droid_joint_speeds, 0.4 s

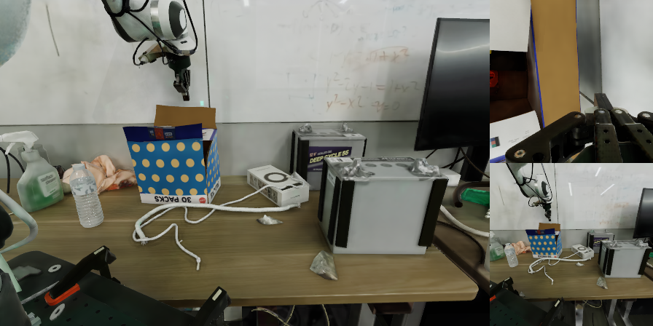R joints 26 43 -1 -71 -1 136 95, 760 364 339, 33 15 -93, 87 33 37, 0. Camera -3 -250 425, 84 42 -34, 44 -90 -1

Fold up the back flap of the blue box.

[-0.01, 0.22, 0.00, 0.19, 0.01, 0.03, -0.01, 1.00]
